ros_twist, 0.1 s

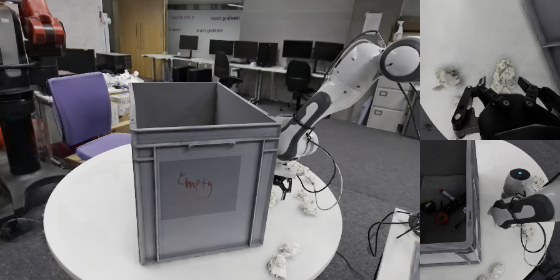R 568 -36 26, 0 9 -100, 94 34 3, 87. Camera 185 886 649, 56 -74 -37, -78 -62 5

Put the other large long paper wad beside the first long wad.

twist: {linear: {x: 0.002, y: 0.002, z: -0.024}, angular: {x: 0.01, y: -0.05, z: 0.00}}
gripper: {position: 0.084}
